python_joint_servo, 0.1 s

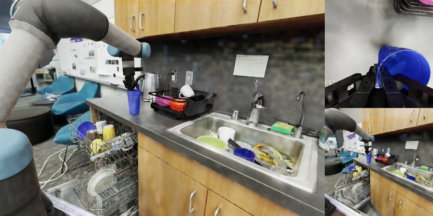R joints -178 -53 62 -97 -95 26, 731 136 828, -3 -8 -100, -41 -91 8, 5. Camera -139 -396 1021, 90 32 -28, 35 -94 4
arm.servo_j([-3.112, -0.922, 1.088, -1.700, -1.650, 0.450])
arm.gripper.move(0.005)

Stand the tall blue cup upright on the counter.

arm.servo_j([-3.112, -0.921, 1.092, -1.704, -1.650, 0.449])
arm.gripper.move(0.000)
